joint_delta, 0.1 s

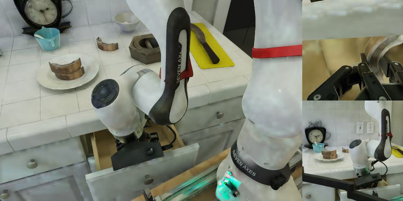R joints 13 27 17 -152 -75 153 122, 258 163 59, 5 -31 -95, 34 90 -27, 28. Camera -130 374 714, 62 -38 -69, -51 -86 1

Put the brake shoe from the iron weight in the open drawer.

R503499501496491512514473
